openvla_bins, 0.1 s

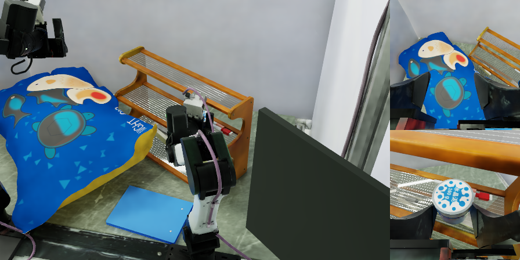R 20 -14 1388, 40 -44 80, 91 24 -33, 65. L -410 -231 1234, 10 -34 94, 99 1 -10, 88. Camera 1030, 0 -79 -61

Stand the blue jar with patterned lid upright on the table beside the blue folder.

128 125 124 124 128 128 157 128 128 128 128 128 128 255
